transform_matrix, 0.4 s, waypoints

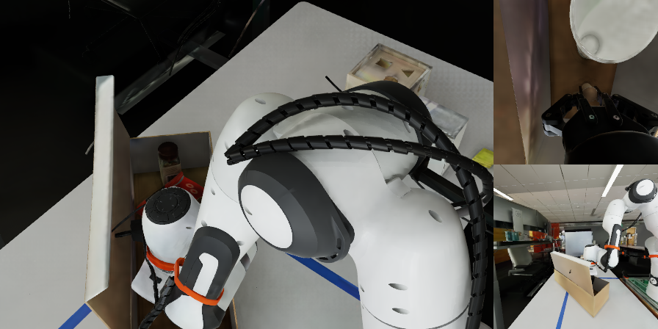R 446 -65 44, 4 -7 -100, -68 -74 3, 33. Camera 3 344 1132, 39 -53 -76, -80 -59 0
matrix: 0.735 -0.677 0.037 0.446 -0.674 -0.736 -0.071 -0.065 0.075 0.027 -0.997 0.044; gripper: 0.033

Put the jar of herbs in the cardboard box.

matrix: 0.738 -0.670 0.073 0.455 -0.668 -0.742 -0.058 -0.059 0.093 -0.006 -0.996 0.041; gripper: 0.023
